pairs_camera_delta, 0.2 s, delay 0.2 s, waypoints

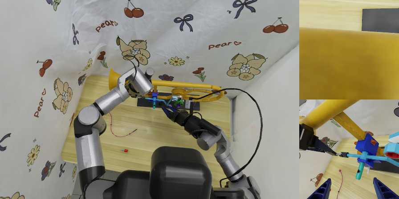R 90 42 1130, -65 -51 56, 66 -1 75, 60. L -89 -26 1184, -16 15 98, 99 9 14, 37. Camera 1292, 1 -41 -91

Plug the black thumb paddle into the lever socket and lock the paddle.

R: position x=-1 y=+0 z=-1 rotation rx=+0.0 ry=+0.0 rz=-0.1 grip=-1 | L: position x=+8 y=+1 z=+0 rotation rx=+0.5 ry=+0.6 rz=+0.2 grip=-37
